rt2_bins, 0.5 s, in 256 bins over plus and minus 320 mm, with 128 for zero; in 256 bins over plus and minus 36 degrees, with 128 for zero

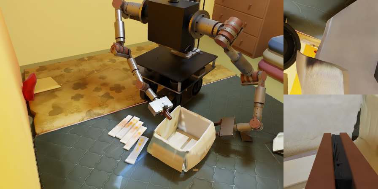R 316 284 222, 23 93 -30, 97 -24 0, 0. L 96 494 98, 22 -86 -47, 89 37 -26, 72. Camera 1320 938 1210, -62 -55 -56, -66 75 0

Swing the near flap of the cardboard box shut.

0 128 128 128 128 128 128 255 111 122 148 127 129 117 0
